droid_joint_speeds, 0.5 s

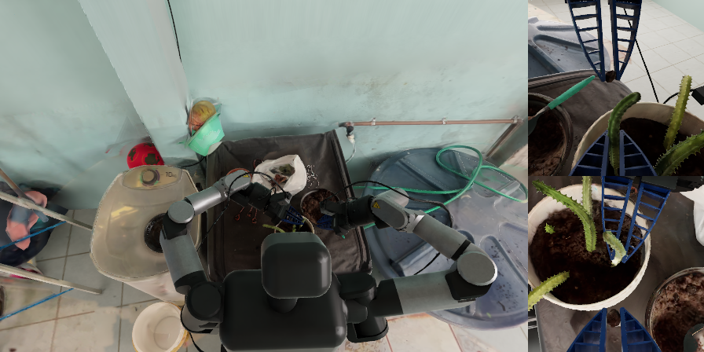R joints -52 -111 39 -128 44 -53 39, 293 -174 174, 13 60 -79, 98 -21 0, 10. L joints 90 174 93 -78 -10 -60 4, 317 -103 151, -44 -83 -35, -90 43 11, 8. Camera -123 40 1205, 52 -1 -85, -4 -100 -1

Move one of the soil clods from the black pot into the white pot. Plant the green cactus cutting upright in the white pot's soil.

[0.00, 0.00, 0.00, 0.00, 0.00, 0.00, 0.00, 0.96, -0.01, 0.02, -0.01, 0.01, -0.02, 0.00, 0.00, 0.98]
